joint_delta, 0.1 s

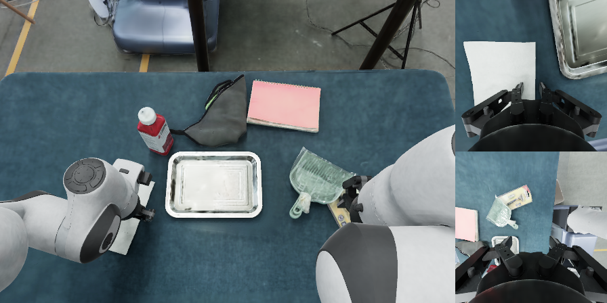R joints 1 -39 -1 -154 1 112 45, 326 -247 305, -3 2 -100, -100 0 3, 85. L joints 7 16 -11 -150 13 166 -45, 419 197 19, 0 0 -100, -29 -96 0, 38. Camera 249 -45 864, 38 0 -93, -1 -100 -1

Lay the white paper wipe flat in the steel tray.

L500500500500500500500462
